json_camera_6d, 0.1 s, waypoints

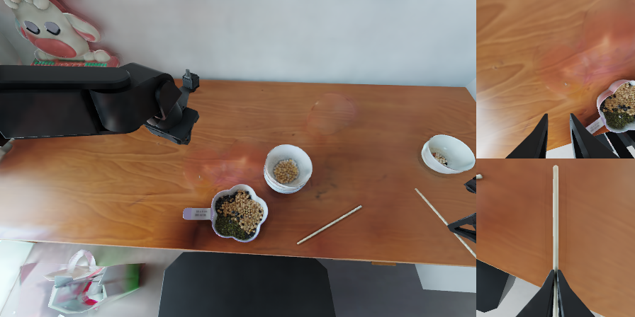R 487 155 474, -12 27 95, 92 -32 21, 3. L -128 -47 485, 6 37 92, 90 37 -21, 23. Base. Camera 567, 0 -49 -87
{"right": {"position": [0.487, 0.155, 0.474], "rotation": [-0.366, -0.906, 0.213, 0.923, -0.324, 0.208], "gripper": 0.003}, "left": {"position": [-0.128, -0.047, 0.485], "rotation": [0.422, -0.850, 0.315, 0.904, 0.370, -0.213], "gripper": 0.023}, "base": [0.000, 0.000, 0.000]}

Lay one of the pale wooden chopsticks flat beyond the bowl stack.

{"right": {"position": [0.488, 0.151, 0.469], "rotation": [-0.369, -0.905, 0.209, 0.922, -0.330, 0.201], "gripper": 0.000}, "left": {"position": [-0.128, -0.047, 0.486], "rotation": [0.431, -0.845, 0.317, 0.900, 0.380, -0.213], "gripper": 0.024}, "base": [0.000, 0.000, 0.000]}
